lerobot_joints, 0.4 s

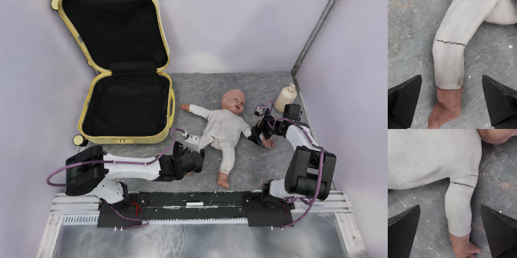R joints -16 79 44 -27 -47 -55, 302 -278 86, 49 63 -60, 79 -61 1, 87. L joints -73 84 41 -6 -40 -38, 183 13 71, 75 -30 -59, -35 -94 3, 82. Camera -181 -8 937, 50 1 -86, 0 -100 -1
{"right_j1.pos": -15.8, "right_j2.pos": 79.0, "right_j3.pos": 43.5, "right_j4.pos": -26.9, "right_j5.pos": -47.1, "right_j6.pos": -55.3, "right_grip.pos": 99, "left_j1.pos": -73.2, "left_j2.pos": 83.7, "left_j3.pos": 40.5, "left_j4.pos": -6.4, "left_j5.pos": -39.7, "left_j6.pos": -38.5, "left_grip.pos": 94}

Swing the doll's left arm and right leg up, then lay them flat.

{"right_j1.pos": -24.2, "right_j2.pos": 81.1, "right_j3.pos": 37.1, "right_j4.pos": -21.1, "right_j5.pos": -55.2, "right_j6.pos": -63.8, "right_grip.pos": 100, "left_j1.pos": -72.9, "left_j2.pos": 85.7, "left_j3.pos": 38.3, "left_j4.pos": -1.6, "left_j5.pos": -37.6, "left_j6.pos": -37.5, "left_grip.pos": 94}
